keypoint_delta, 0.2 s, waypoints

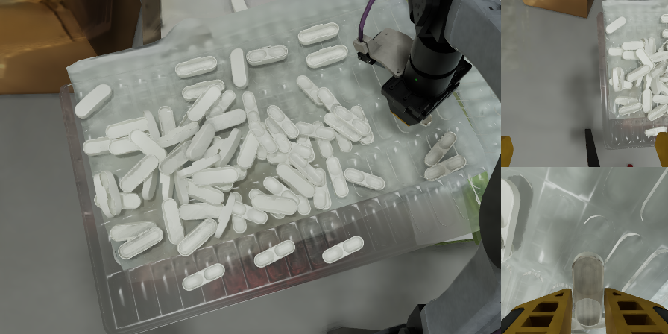R 239 652 295, 14 99 -3, 73 -8 68, 18. L -294 398 90, -10 89 45, 97 -1 24, 93. Camera 783, 0 96 30, 100 0 0

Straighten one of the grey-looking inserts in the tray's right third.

R492514510496500519504498488
